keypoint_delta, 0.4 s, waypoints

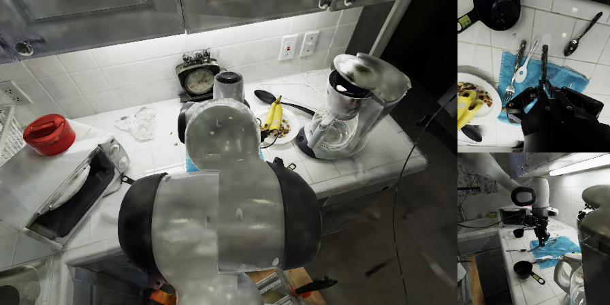R -9 757 512, 0 100 -1, -91 -1 -41, 11. Camera 817, -1 83 56, 100 2 0

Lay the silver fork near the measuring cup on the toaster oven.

R494495497489499497510500506
